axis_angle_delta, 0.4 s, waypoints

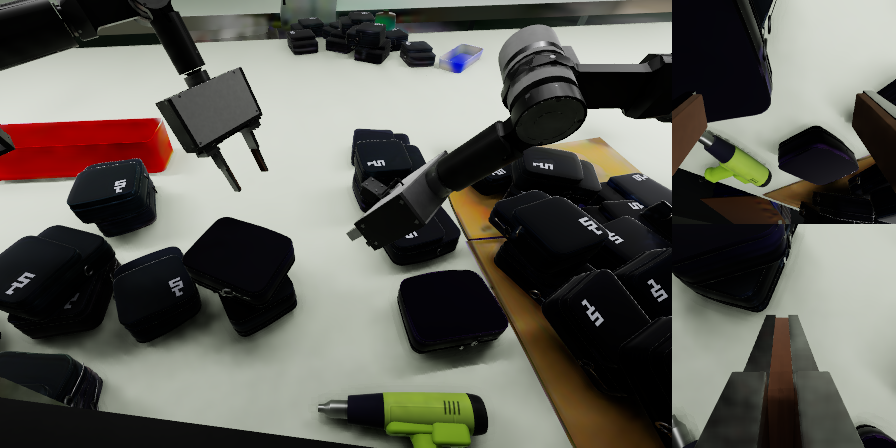R 468 14 231, 17 57 -81, 86 -48 -16, 0. L 576 218 243, -19 -35 -92, 88 -48 0, 61. Base. Head 6 47. Camera 132 8 612, 68 8 -73, 11 -99 0

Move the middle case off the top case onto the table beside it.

right position: -1.5 6.1 -0.3; rotation: 0.42 0.52 0.75 10.9
left position: -4.2 8.2 -0.4; rotation: 0.01 0.00 1.00 7.9; gripper: 6.1
base: 0.0 0.0 0.1
head: 0.1 0.0
